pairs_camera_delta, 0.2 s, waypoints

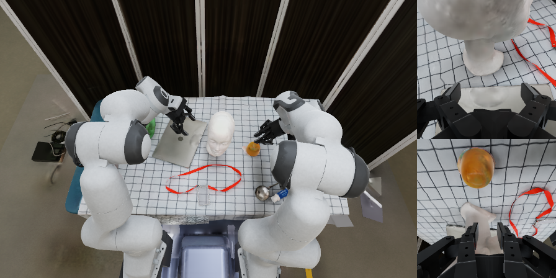R 239 -6 1181, -63 36 69, -8 85 -52, 28. L -92 -61 1220, 59 56 58, -36 83 -43, 85. Camera 1184, 0 -50 -86

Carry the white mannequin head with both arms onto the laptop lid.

R: position x=-26 y=-12 z=+0 rotation rx=+0.6 ry=-0.3 rz=+0.9 grip=-1 | L: position x=+0 y=+3 z=-15 rotation rx=-1.9 ry=-4.6 rz=-8.9
